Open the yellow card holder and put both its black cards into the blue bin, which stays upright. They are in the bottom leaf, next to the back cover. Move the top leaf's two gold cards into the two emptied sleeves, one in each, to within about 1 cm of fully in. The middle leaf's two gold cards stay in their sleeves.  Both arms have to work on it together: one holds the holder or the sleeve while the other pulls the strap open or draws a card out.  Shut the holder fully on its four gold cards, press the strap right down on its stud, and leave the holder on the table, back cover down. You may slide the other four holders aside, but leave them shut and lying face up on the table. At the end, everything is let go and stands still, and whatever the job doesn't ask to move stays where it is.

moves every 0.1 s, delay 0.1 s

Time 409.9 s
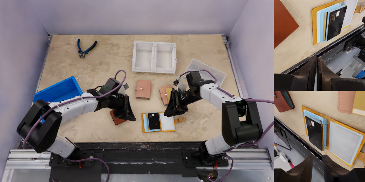C561 R535726340429570496570571501016 L498725335566575503575434502000

R499495493499497505500
R498496493498498504500
R499496493498498504500
R499496494498498503500
R499497494498499503500
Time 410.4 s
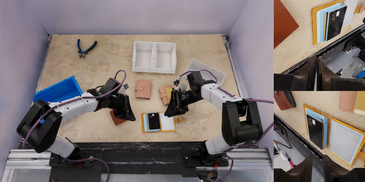C561 R535726340427568495568573503016 L498725335566575503575434502000

R499498496
R500499498
hold
hold
hold
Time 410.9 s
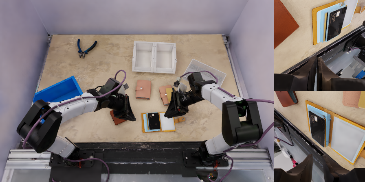C561 R535725338425566493566575502016 L498725335566575503575434502000

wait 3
R494508499500498506500 L515503498
R489515498500497511500 L529505497
R487518498500497513500 L533505498
R487518500501498510500 L538499501502500497500
R487512504503498507500 L539491509504498495500
